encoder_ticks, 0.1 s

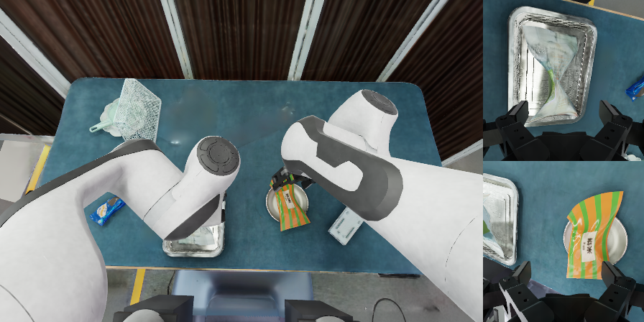R joints 2 -2 6 -146 27 130 -72, 393 -132 153, -20 31 -93, 22 -91 -35, 85. L joints -10 -11 -17 -155 17 135 88, 346 125 151, -1 29 -96, -13 95 29, 85. Camera 198 -11 831, 36 2 -93, 3 -100 0
2076,2020,2114,391,2352,3532,1234,85,1938,1927,1852,290,2239,3585,3053,85

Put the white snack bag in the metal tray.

2071,2020,2112,389,2325,3521,1258,85,1929,1941,1852,308,2210,3568,3064,85
